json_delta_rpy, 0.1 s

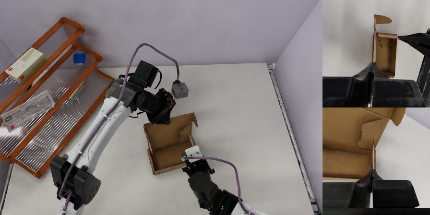R 293 -128 97, 94 11 -33, 23 -91 35, 1. L 392 -33 180, -1 -71 -70, -93 -25 27, 2. Camera 58 13 918, 46 -3 -89, -4 -100 1

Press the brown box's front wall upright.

{"right": {"position": {"x": -0.2, "y": 2.7, "z": -0.9}, "rotation": {"roll": -3.0, "pitch": -0.5, "yaw": 0.1}, "grip": 0.00}, "left": {"position": {"x": 0.5, "y": 0.2, "z": -0.2}, "rotation": {"roll": 0.0, "pitch": -0.3, "yaw": 0.0}, "grip": 0.00}}
